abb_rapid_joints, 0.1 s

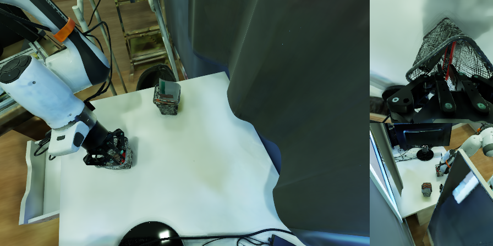R joints 47 37 -15 -126 58 183 -26, 554 218 80, 38 4 -92, -9 100 0, 18. Camera 801 272 628, -32 31 -89, 69 73 1
MoveAbsJ [46.8,36.7,-14.5,-126.4,57.9,183.3,-26.2], vmax, fine, tool0;
g_MoveTo 18.2;

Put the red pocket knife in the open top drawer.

MoveAbsJ [57.6,29.6,-26.1,-132.0,53.9,177.3,-20.6], vmax, fine, tool0;
g_MoveTo 0.0;
